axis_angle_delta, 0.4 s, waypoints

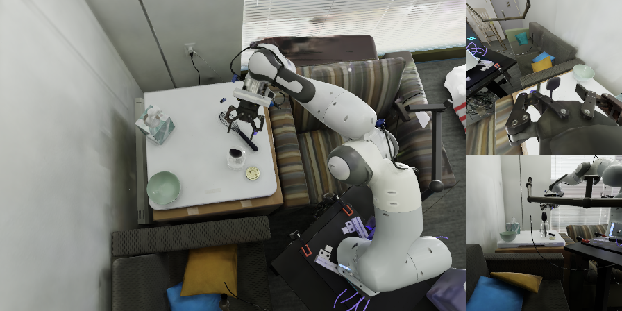R 637 53 275, -42 75 -51, 87 49 1, 87. Camera 365 315 1299, 22 -18 -96, -65 -76 0

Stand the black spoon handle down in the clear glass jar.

position: -0.3 0.0 -0.3; rotation: 0.44 0.89 -0.07 1.5; gripper: 8.8
